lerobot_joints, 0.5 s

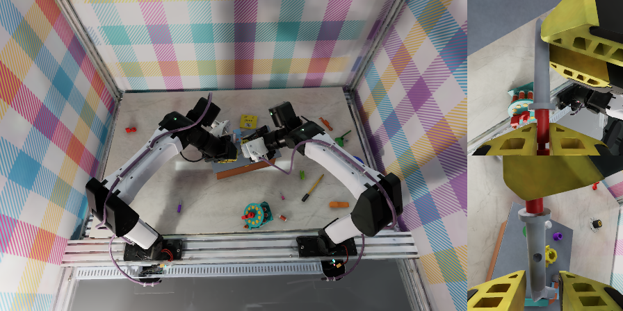R joints 31 86 73 -39 -35 -86, 283 -25 222, 15 75 -64, 72 36 59, 23. L joints -37 90 91 -65 31 -36, 232 20 248, -3 -63 -77, -14 -76 63, 7. Camera -162 21 959, 49 -1 -87, -2 -100 -1
{"right_j1.pos": 31.3, "right_j2.pos": 85.7, "right_j3.pos": 73.5, "right_j4.pos": -39.0, "right_j5.pos": -34.9, "right_j6.pos": -85.5, "right_grip.pos": 23, "left_j1.pos": -37.5, "left_j2.pos": 89.5, "left_j3.pos": 90.6, "left_j4.pos": -65.3, "left_j5.pos": 31.2, "left_j6.pos": -35.8, "left_grip.pos": 7}

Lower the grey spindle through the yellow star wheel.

{"right_j1.pos": 26.4, "right_j2.pos": 82.3, "right_j3.pos": 77.5, "right_j4.pos": -49.8, "right_j5.pos": -37.6, "right_j6.pos": -90.8, "right_grip.pos": 24, "left_j1.pos": -37.5, "left_j2.pos": 89.1, "left_j3.pos": 90.4, "left_j4.pos": -65.2, "left_j5.pos": 31.3, "left_j6.pos": -35.6, "left_grip.pos": 0}
